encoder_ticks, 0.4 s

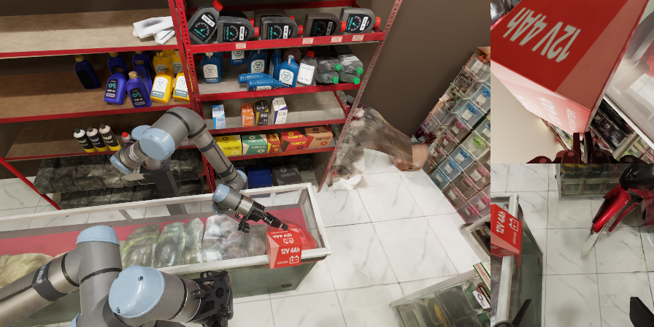R joints -72 -53 -112 -79 81 16, 367 -459 412, 46 -2 -89, -2 -100 1, 88. L joints -124 -136 -101 37 96 123, 610 -142 129, 83 -43 -35, 1 65 -76, 7. Camera 395 -570 1141, 7 61 -79, 99 -12 0
1226,1445,769,1155,2965,2235,88,639,497,897,2468,3143,3448,7

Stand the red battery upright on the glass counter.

1227,1441,755,1179,2970,2226,88,639,498,897,2468,3144,3448,0
